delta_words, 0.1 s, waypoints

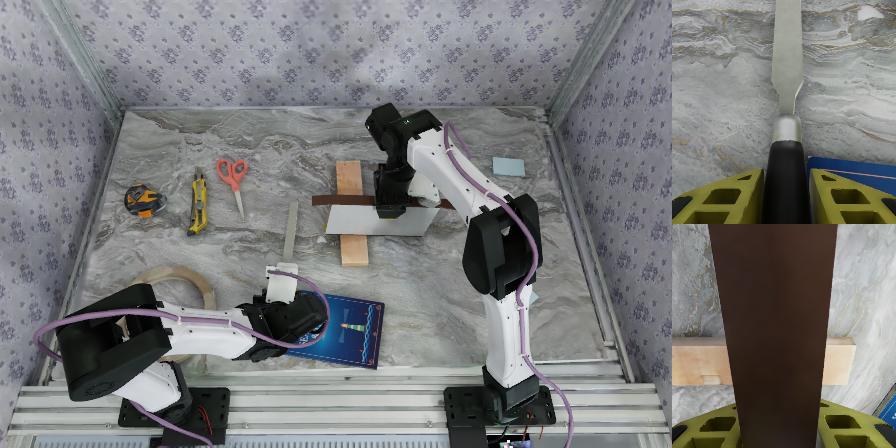R 100 845 520, -12 99 1, 4 2 -100, 22. L -110 936 364, -1 67 74, 100 7 -5, 21. Camera 971, 0 87 49, 100 0 0

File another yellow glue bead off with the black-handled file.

R left 1 down 5 near 1 tipaway 0 close 21 L right 37 up 16 away 18 tipaway 4 tipright 4 close 21
